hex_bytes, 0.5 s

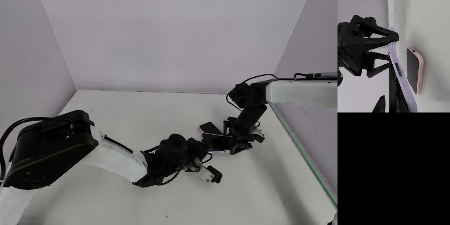R 236 521 423, -24 97 -4, -7 3 100, 75. L 140 492 383, 79 25 56, -29 96 -2, 14. Camera 594, 1 66 76, 100 -1 0

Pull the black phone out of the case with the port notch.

7FD80D7F87FA80D802A1E80080F7FB7F6808808FFF
